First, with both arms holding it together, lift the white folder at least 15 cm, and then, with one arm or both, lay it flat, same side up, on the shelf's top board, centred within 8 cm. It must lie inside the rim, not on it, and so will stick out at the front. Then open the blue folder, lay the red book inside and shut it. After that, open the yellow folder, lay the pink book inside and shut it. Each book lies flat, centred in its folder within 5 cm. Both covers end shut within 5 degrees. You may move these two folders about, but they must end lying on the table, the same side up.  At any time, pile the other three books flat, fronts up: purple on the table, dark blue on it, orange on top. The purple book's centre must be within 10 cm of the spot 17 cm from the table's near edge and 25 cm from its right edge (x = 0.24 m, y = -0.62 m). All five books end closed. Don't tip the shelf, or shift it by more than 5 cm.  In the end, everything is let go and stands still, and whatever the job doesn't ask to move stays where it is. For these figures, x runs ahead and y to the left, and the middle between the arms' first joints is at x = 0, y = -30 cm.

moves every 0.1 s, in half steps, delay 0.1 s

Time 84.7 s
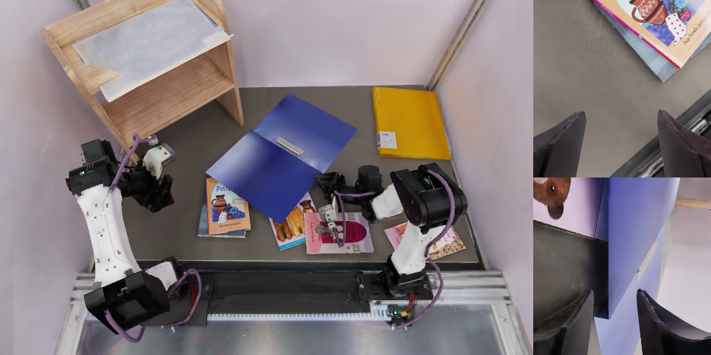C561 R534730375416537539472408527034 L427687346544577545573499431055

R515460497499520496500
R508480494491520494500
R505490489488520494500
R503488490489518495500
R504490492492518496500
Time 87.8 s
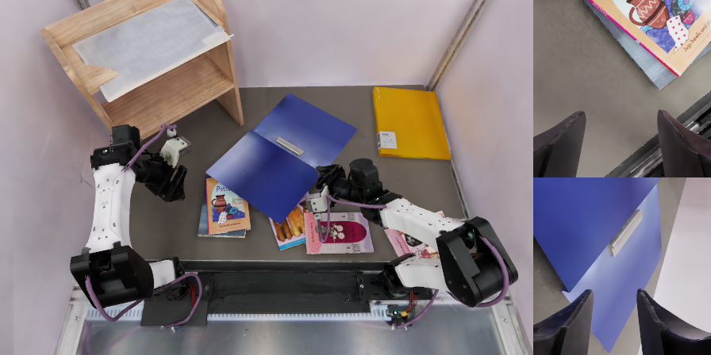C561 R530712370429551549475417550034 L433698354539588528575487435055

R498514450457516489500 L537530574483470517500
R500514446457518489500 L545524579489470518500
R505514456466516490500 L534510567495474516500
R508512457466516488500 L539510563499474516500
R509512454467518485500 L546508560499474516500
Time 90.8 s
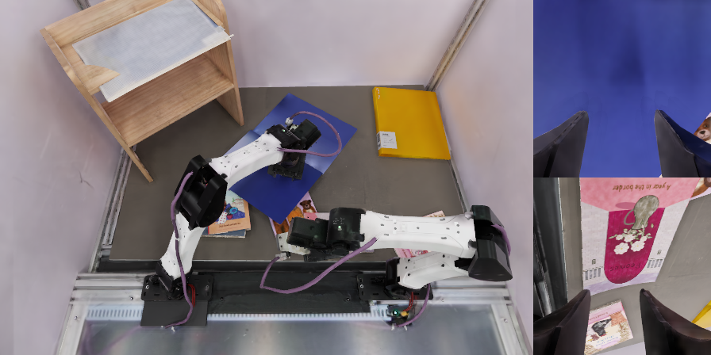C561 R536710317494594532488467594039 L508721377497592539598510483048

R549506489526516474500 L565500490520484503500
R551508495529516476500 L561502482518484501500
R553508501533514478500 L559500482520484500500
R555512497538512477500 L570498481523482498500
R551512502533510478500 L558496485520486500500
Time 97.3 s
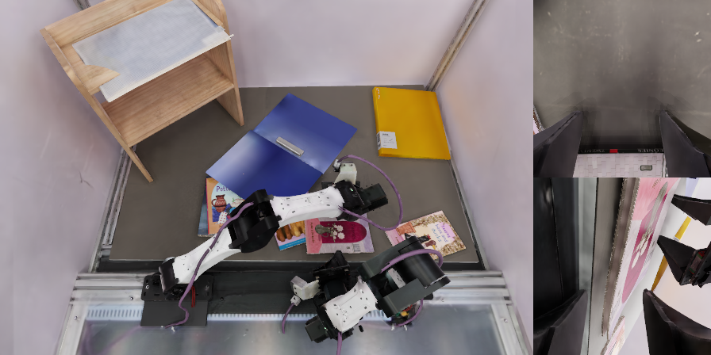C561 R543733313488547587487412546043 L546735358497577564600502502059

R488504501501500509500 L499504498
R491504501501500509500 L499504498
R490504500501500509500 L499504498
R488504501501500509500 L499504498
R491504501501500509500 L499504498
R491504501501500509500 L499504498
R491504501501500509500 L499496498
R491504501500500507500 L499488498
R491504501500500507500 L499490486491502501500
R491504501500500507500 L498492474483502500500
R491504501501500509500 L500494456478502501500
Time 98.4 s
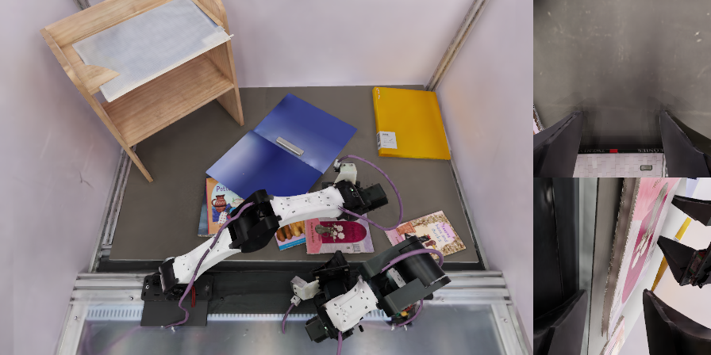C561 R543733313488547587487412546043 L547735358497577564600502502059

R491504501501500509500 L498494440476502501500
R491502501501500509500 L498494430477502502500
R491502501500500507500 L497494421477504502500
R491502501500500507500 L497494415474504502500
R491504501500500507500 L497496411470504502500
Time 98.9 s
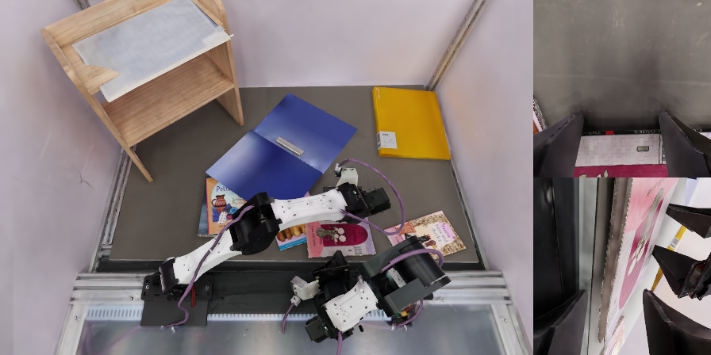C561 R543733313488547587487412546043 L548735351498581558600501503059

R491504501501500509500 L493496416472506503500
R491504501501500509500 L492494424475506503500
R491504501501500509500 L487494435479506505500
R491502501500500507500 L485494439481504504500
R491502501500500507500 L485494439481504504500
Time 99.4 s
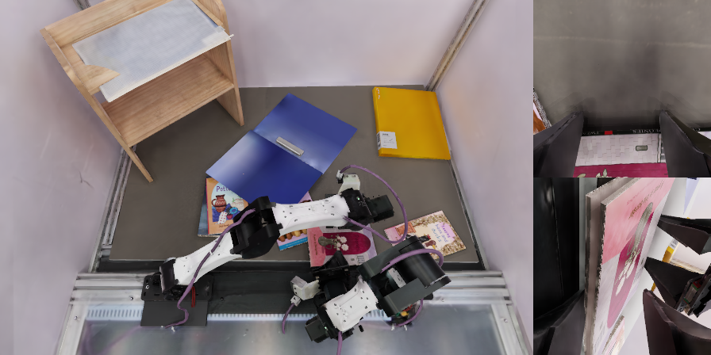C561 R543733313488547587487412546043 L549735345499584554600500503059

R491502501500500507500 L485494439482504503500
R492498499504500509493 L486466453484504505500
R490494497507500510493 L486436471484504505500
R492488496509500509494 L488410484484504505500
R499484498511500502500 L492412496491504501500
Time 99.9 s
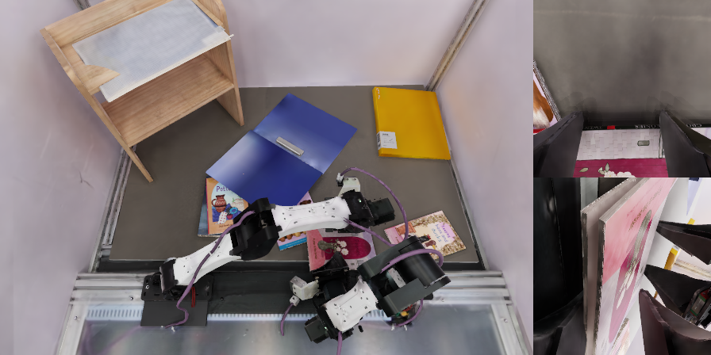C561 R543734313486547587491412546037 L548733340498587549600502502059

R500480497513498501491 L464418512498506501500
R499474496516498501491 L429428522505512506500
R501468494519496499493 L414414531510516503500
R500468497518496497500 L453390537512514486500
R502470496516498495491 L467376554518514477500
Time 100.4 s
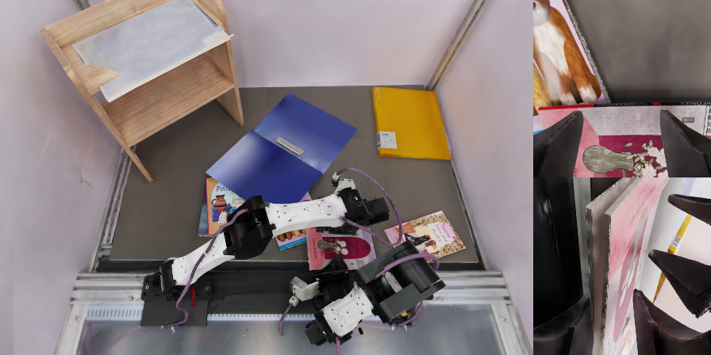C561 R542733312486543589494410543028 L538729338492589545599512496059

R504470495515498497491 L463388562521516477500
R502468493516498495493 L437406563521518487500
R504470495514498495500 L454418559519514489500
R503474498511498495493 L457418566513512488500
R504478499509498496493 L452426570507510492500
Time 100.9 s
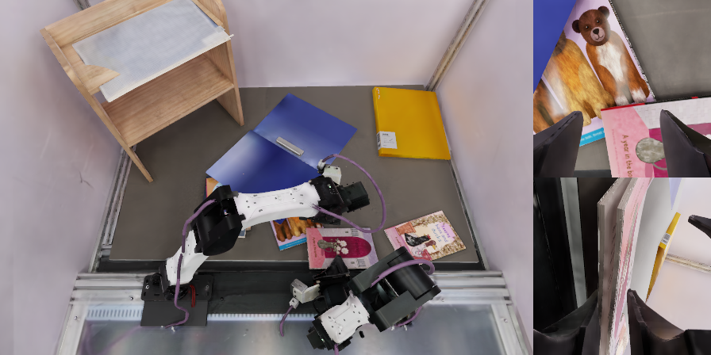C561 R542731312485538591495408538018 L529719343500587549599507487059

R503480498508498494495 L429436572500510500500
R502482499508496494500 L444440559499508498500
R502482499508496494495 L441440551496510495500
R502486499507498492495 L435444543495512496500
R503488500505498494500 L419446545490514497500
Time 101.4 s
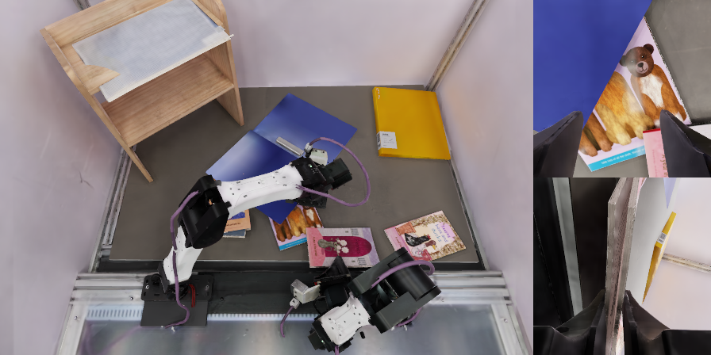C561 R542729312485536592495407536009 L518717353498589546598510484059

R502496499 L439444542495510494500
R503498500499500498493 L435444543495512494500
R502500499499500498493 L432446535495514494500
R502504499497502500494 L418448533494518495500
R503506498496502501495 L435446530497512492500
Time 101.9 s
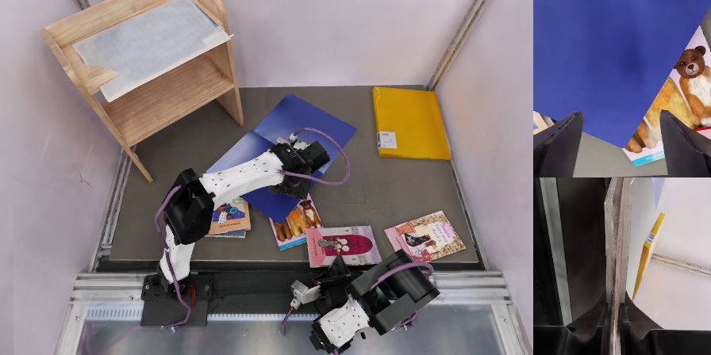C561 R542727312484534593492406533006 L504715360497593537597511478059

R503494500496502501495 L434444531499514491500
R502482503 L431448524497516490500
R502468506 L412452522494518492500
R503472508 L431450524497514490500
R507466512 L432448522499516488500
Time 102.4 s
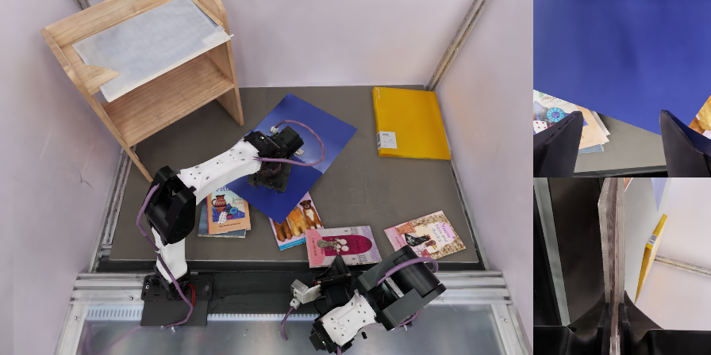C561 R542726312483535592495406535005 L491713364499595531596509474059

R509460516502504493496 L429450512499518488500
R509452519504502492496 L413452507497520490500
R507458517502502493496 L428452510500516490500
R505468514504500492496 L428450506502518489500
R503480510505500494496 L426454497501520487500
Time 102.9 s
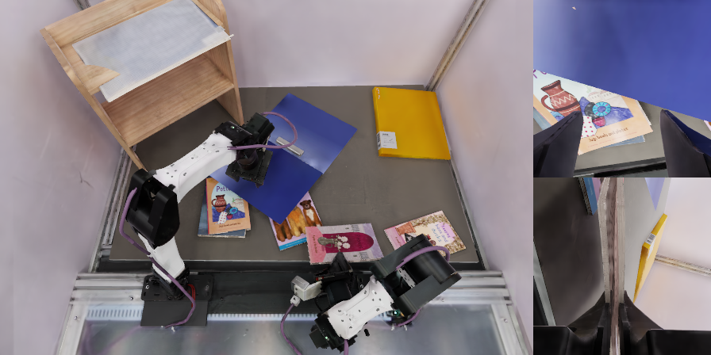C561 R542721312483537591496407537005 L478710367503596526595505469059

R503484508505500494496 L411456491498522487500
R501486509505500494496 L428454496501518487500
R501488509504502495496 L429452490505520486500
R500490507 L430456482504524485500
R499492506 L415456475504524482500
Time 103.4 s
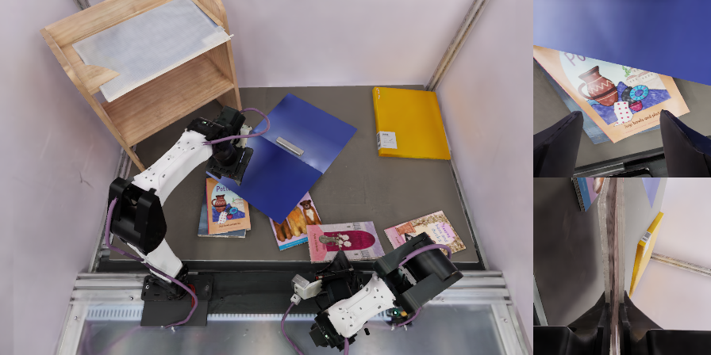C561 R543719313485536592493407536005 L464707367510597522592500461059

R498494501 L432456485507518485500
R498496501 L435456478510522483500
L438456469511526482500
L424456461512528479500
L439456470513520483500
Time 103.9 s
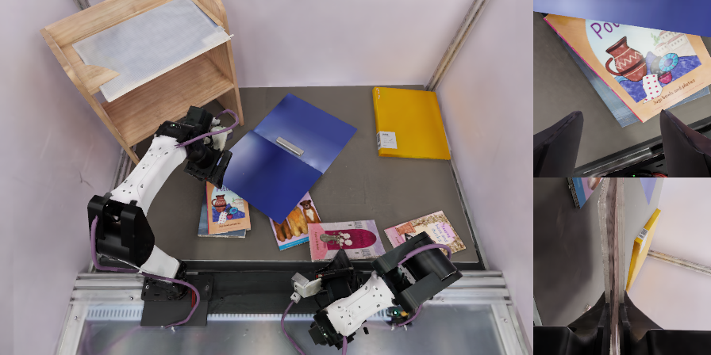C561 R543719314486536592492407535005 L448704363520596520588492454059

L448454466517524483500
L451456457521528482500
L439452448523530478500
L437444447532528479500
L453444450536530481500
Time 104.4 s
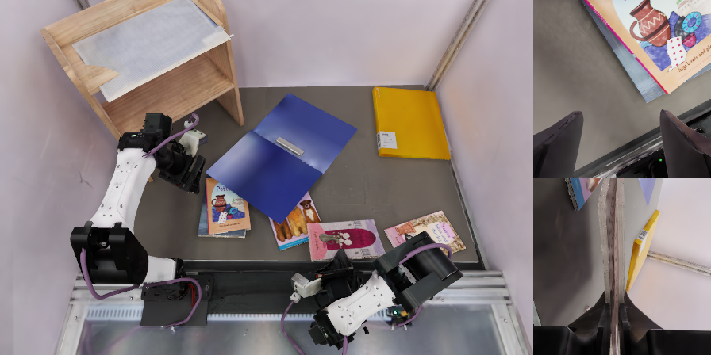C561 R543718314485536592493407535005 L434698357529592527584489447059

L472454451533530484500
L485460459529528486500
L494464468526524488500
L498466474526520491500
L499468476526516491500
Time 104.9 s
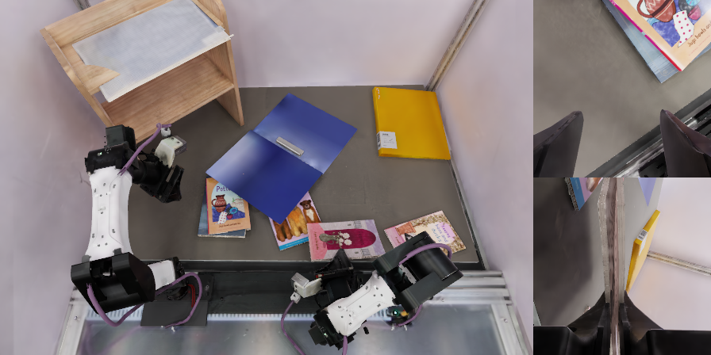C561 R543718314485536592493407535005 L428693351537586535578491438059

L501468477524514492500
L502468479524512492500
L506470481522512493500
L506470481522512493500
L507472482520510493500
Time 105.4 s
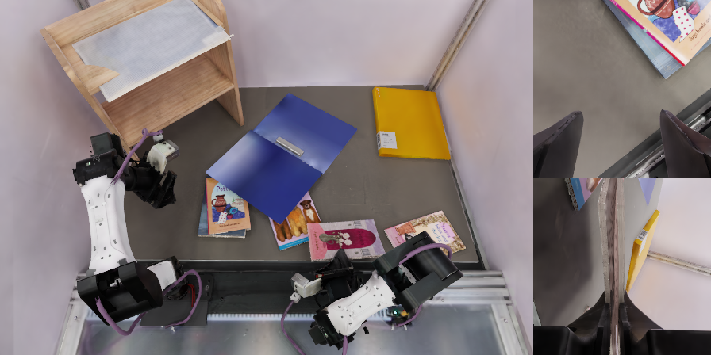C561 R543718314485536592493407535005 L426690348540582541575496434059

L508476487515508494500
L510480490514508495500
L511482492512506496500
L510482493511504495500
L510482493511504495500
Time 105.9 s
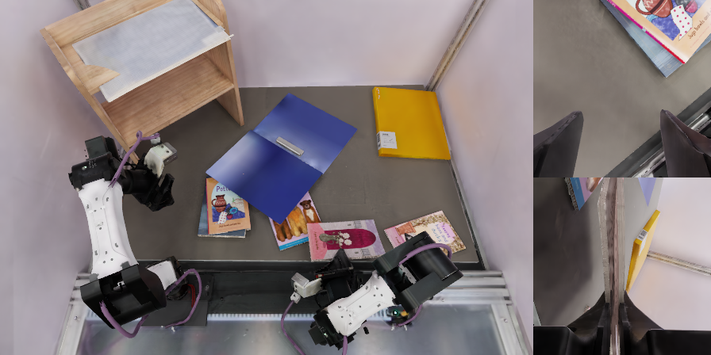C561 R543718314485536592493407535005 L426689347542581542573497432059

L510482493511502495500
L511484495509502496500
L509490496508502497500
L504496499
hold
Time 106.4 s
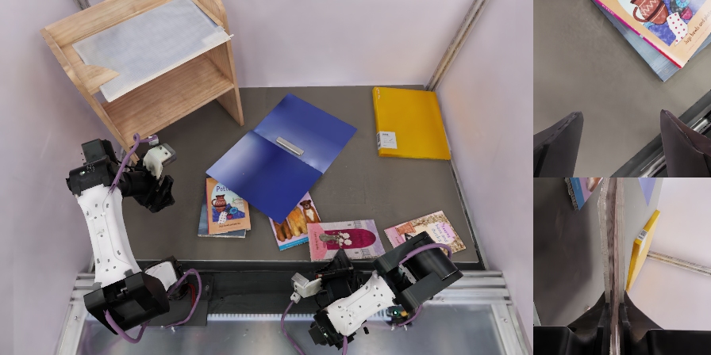C561 R543718314485536592493407535005 L427687346544577545572500431059

hold
hold
hold
hold
hold
hold
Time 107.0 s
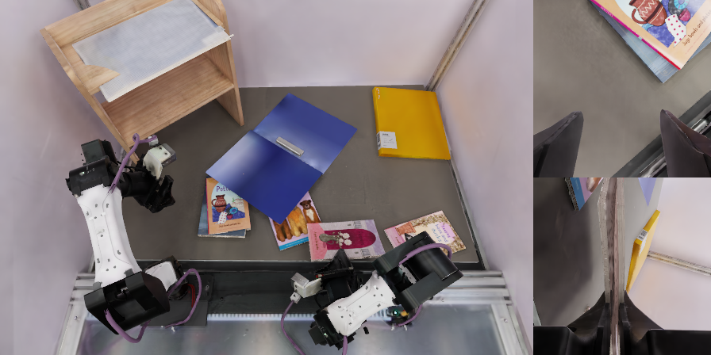C561 R543718314485536592493407535005 L427687346545577545572499431059

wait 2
R493490528503502500496
R489478555504506499495
R483468579506508501495
R486472562508502497496
R480474561510496493496
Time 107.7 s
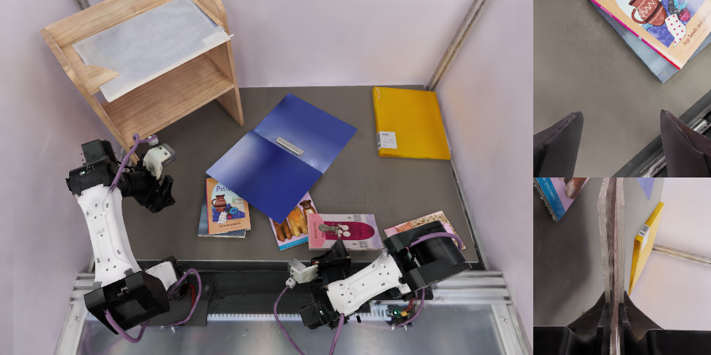C561 R542715323493537593501407537005 L427687346545577545572499431059

R474474563512494489496
R478478561511496492496
R474470569512500493496
R465468570512498493496
R469472562511498495496
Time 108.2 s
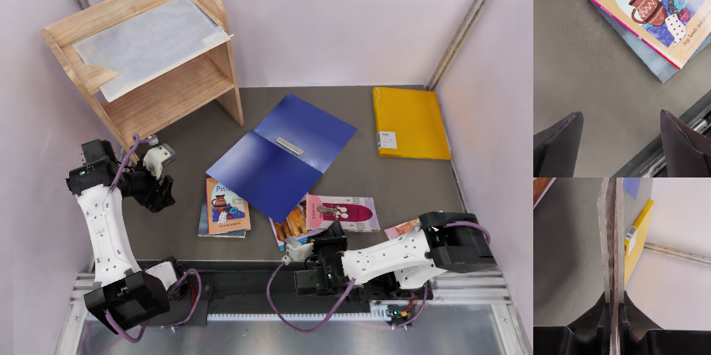C561 R540711335495535594498406534005 L427687346545577545572499431059

R469468570512500496496
R464464573513500498496
R460464581512502499496
R466472562508500501496
R460478564507498502496
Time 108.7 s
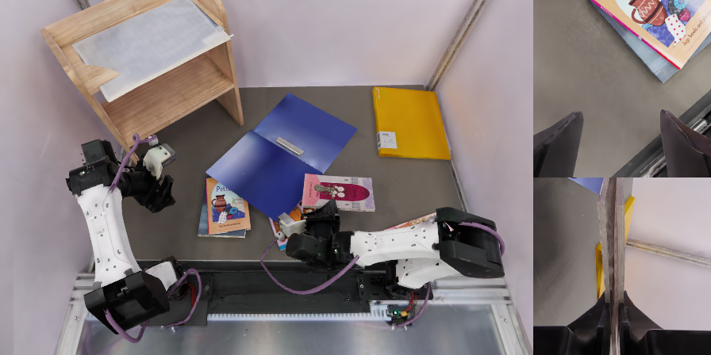C561 R539705348503529596497405530005 L427687346545577545572499431059

R454482569505496504496
R451482585505500506496
R453478571504498509496
R444472573503500515496
R443472579502502516496
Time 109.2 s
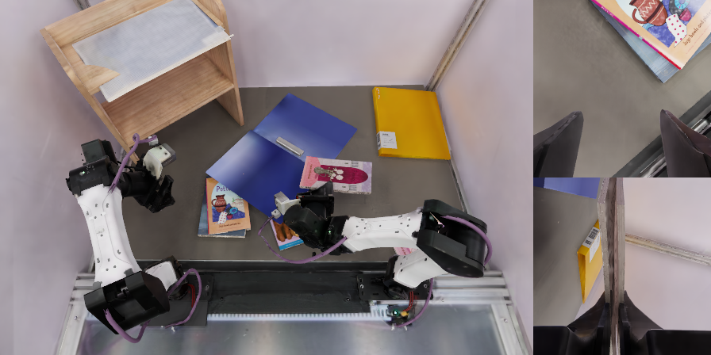C561 R538703360510527596493404528005 L427687346544577545572499431059

R444476593499508516496
R455484577498506514496
R457490573498506514496
R460498574495508511496
R455502587493510510496
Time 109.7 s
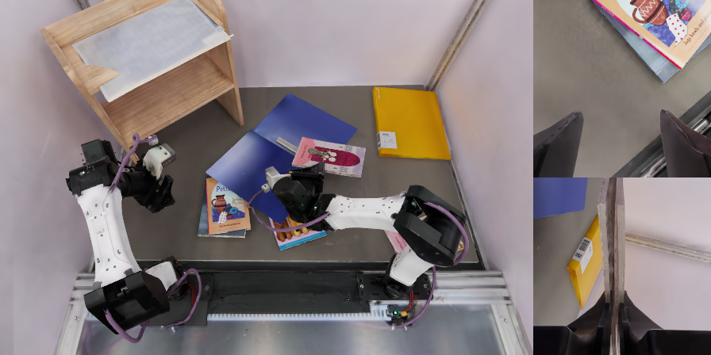C561 R532699375518528594499404529005 L427687346544577545572499431059

R462504573493508510496
R467506574494508512496
R467508574494510512496
R459508590494512512496
R463510572494510512496
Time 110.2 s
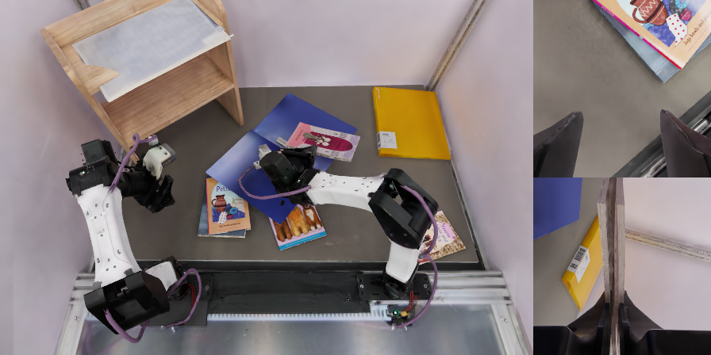C561 R528698389527532591503405532005 L427687346544577545572499431059

R470512571494510512496
R472512573493512510496
R465510588494514512496
R468514571495510511496
R472520567491512509496
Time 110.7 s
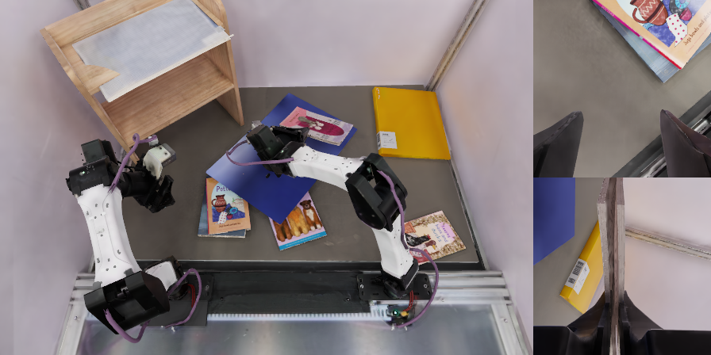C561 R524697405536535586509406534005 L427687346544577545572499431059

R476522569490514507496
R474518576493516510496
R476536575493512508496
R482552570492508506496
R480556564494504505496
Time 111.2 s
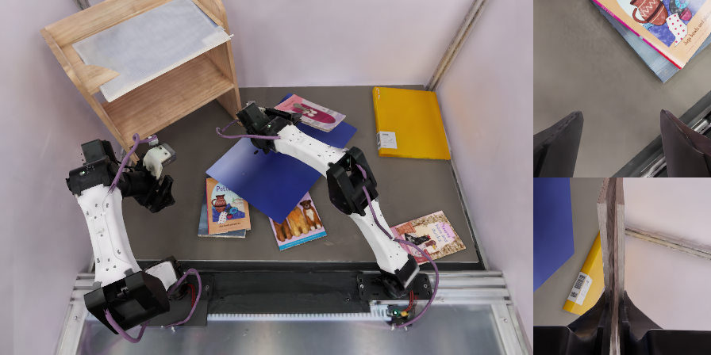C561 R520698419544538582514407535005 L427687346544577545572499431059

R478570561494502505496
R478578558496498505496
R482568540498498507496
R485556523496496505496
R484538512499496506496
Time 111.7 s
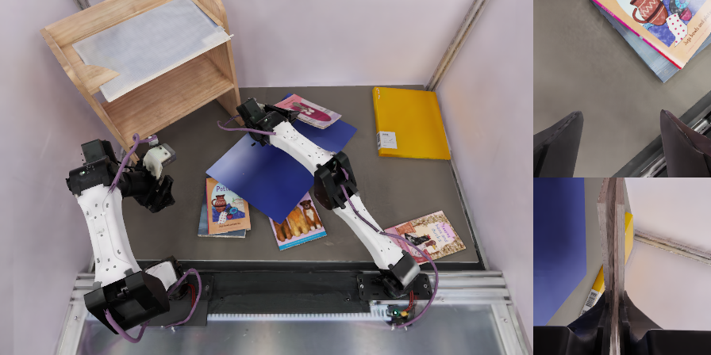C561 R520710429548540578515408537005 L427687346544577545572499431059

R481524511504494509496
R481538511504496509496
R483556510504496509496
R481554511507496512496
R481570511507496512496
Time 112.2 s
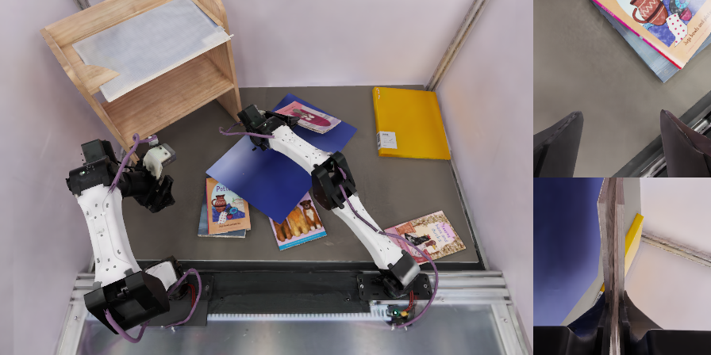C561 R520717429549541577513409540005 L427687346544577545572499431059

R482558513508496514514
R479542518512496516507
R480540517509496516517
R482540516507496512508
R483546515505496511520
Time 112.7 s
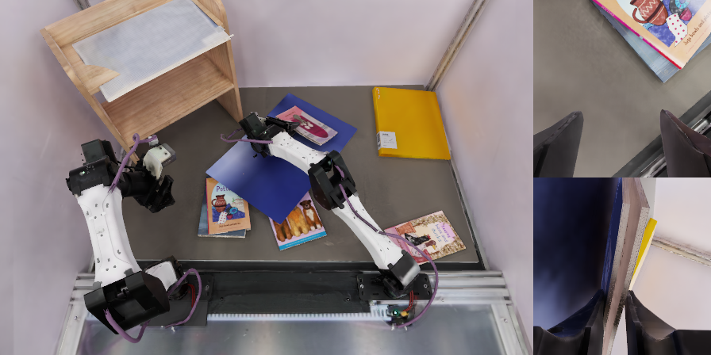C561 R520725429548540578514409539018 L427687346544577545572499431059

R485556513504496509513
R478552494501496509509
R471544474500496507500
R462530458500496507500
R451512449504496509500
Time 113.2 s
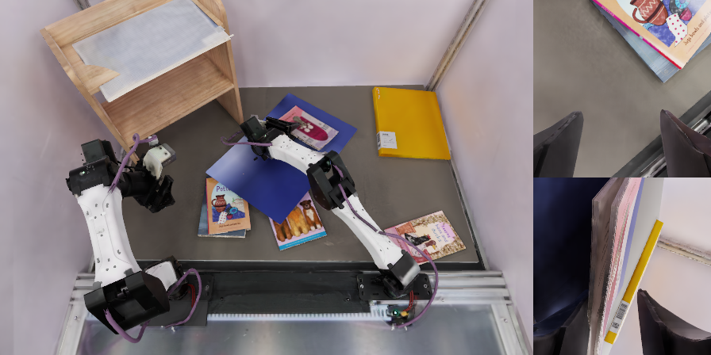C561 R520729429549540578515409538035 L427687346544577545572499431059

R445470449501492509500
R446432450499490506500
R450416455493480510500
R457404462492474516500
R463408470491462524500
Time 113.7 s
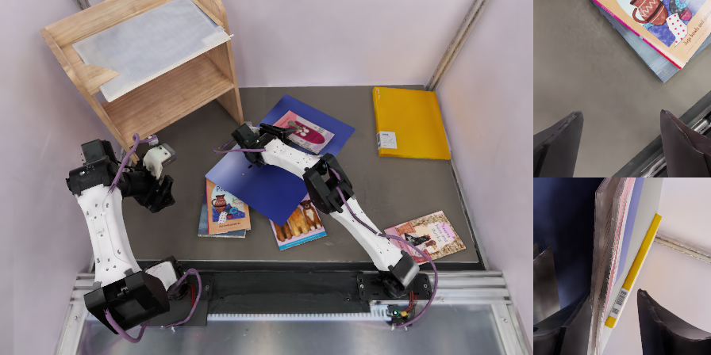C561 R515724419546542578511410542035 L427687346544577545572499431059

R458422473488452528500
R451452467490444530500
R444472461492438530500
R447486447496434528500
R445488441500430530500
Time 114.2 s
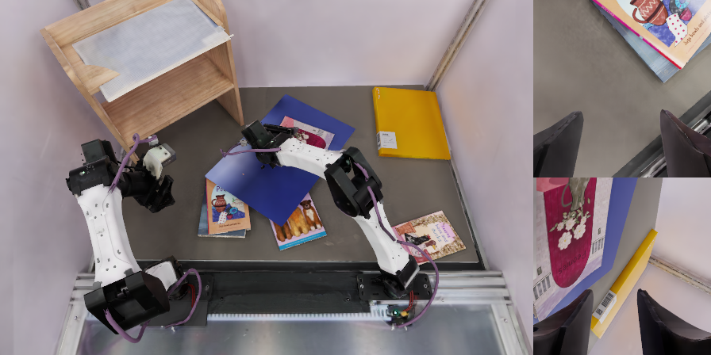C561 R517715411527554580506416554035 L427687346544577545572499431059

R447484435505430531500
R448478432509430533500
R444474457512444531500
R445474456514446529500
R451480449517446530500
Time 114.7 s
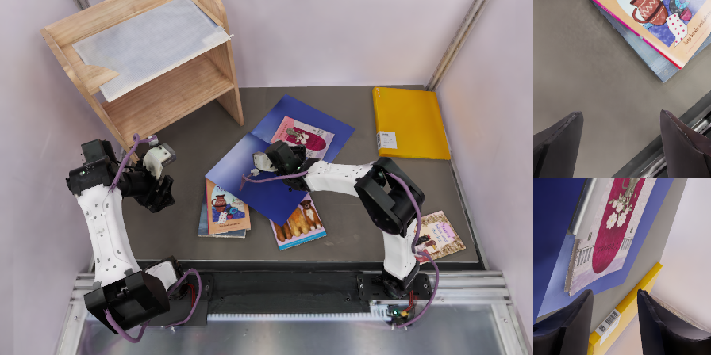C561 R520717397498559581494419559035 L427687346544577545572499431059

R462488441513450525500
R466484436515448524500
R461476440520448527500
R466480433519448526500
R471484427521448525500
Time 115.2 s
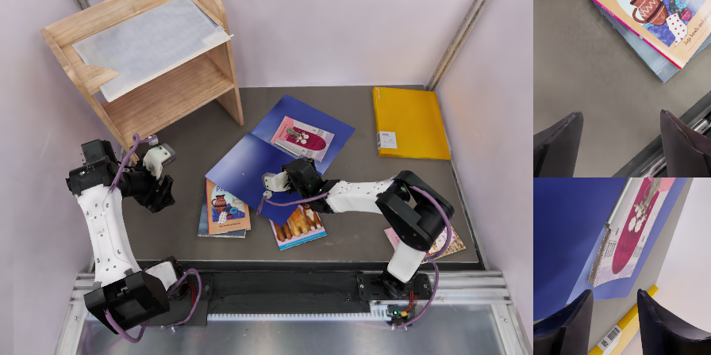C561 R524721384477557579484418555035 L427687346544577545572499431059

R470480428523448525500
R472480428523448525500
R465474449521458525500
R461470457521462525500
R461470464521466525500
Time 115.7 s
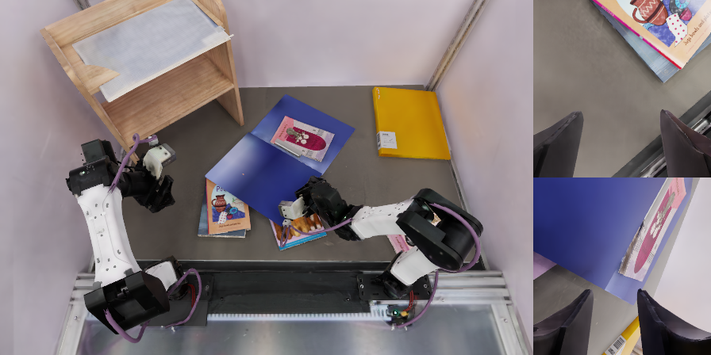C561 R528724371460553575476415547035 L427687346544577545572499431059

R469478458518466521500
R470478460517468520500
R466470468517472520500
R466468473515474521500
R465470476514476519500
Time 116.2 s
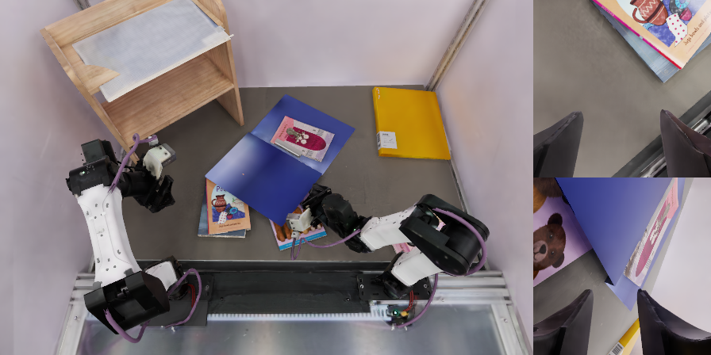C561 R530726365452548573474412541035 L427687346544577545572499431059

R467472475513476518500
R469474475513478518500
R471474474511478519500
R469474478510480517500
R465472483510480517500
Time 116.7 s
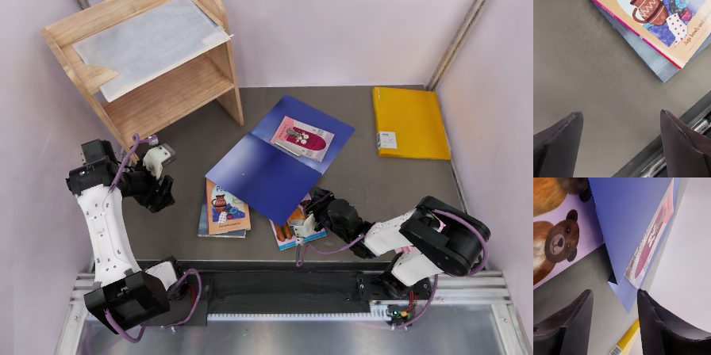C561 R531727362448546572473411537035 L427687346544577545572499431059

R463470487510482517500
R466470488509482516500
R468476486506484515500
R468478486505484514500
R472478488505486514500
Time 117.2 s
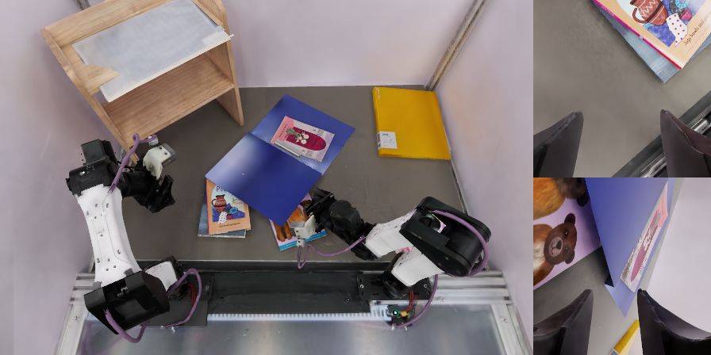C561 R530726361445544571474410535035 L427687346544577545572499431059

R478478494505490511500
R487482499506496508500
R492486503505498506500
R497494502
hold
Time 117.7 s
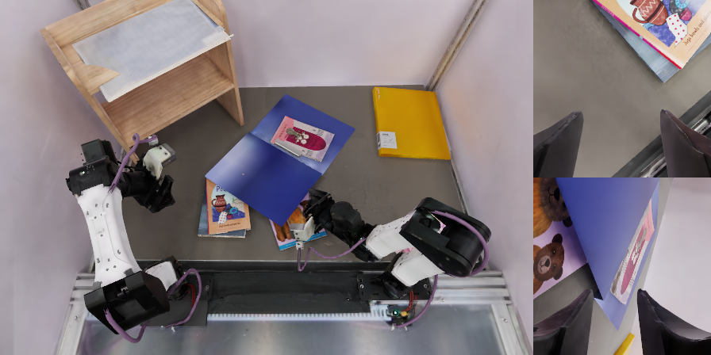C561 R526723360438538569478408531035 L427687346544577545572499431059

R506506501
R506508501
R506510501
R506508501
R506508501
R504506502
R504506502
R504506502
R504504502
R503502500
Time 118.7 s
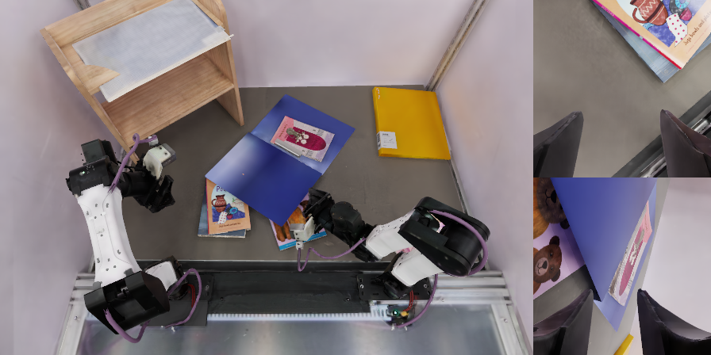C561 R526723360438538569478407531035 L427687346544577545572499431059

hold
hold
hold
hold
hold
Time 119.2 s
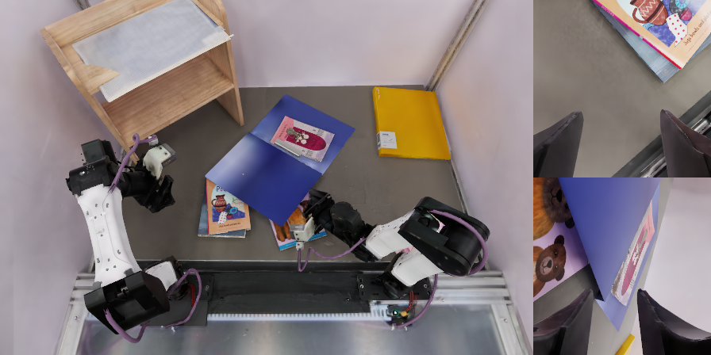C561 R526723360438539568477408532035 L427687346544577545572499431059

hold
R500520500500496500500
R500544497500492500500
R480542510500492500500
R458520523504492505500
R437474539506496515500
R433472544499498516500
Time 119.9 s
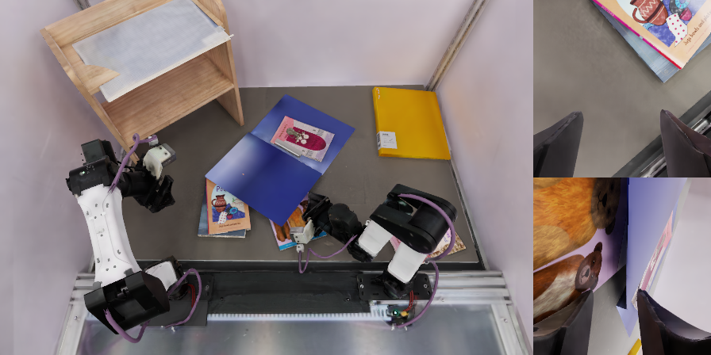C561 R524731362439542567473409533034 L427687346544577545572499431059

R453462534486504525500
R474462522474508532500
R493460515463512537500
R497446517460514544500
R498444521457514546500
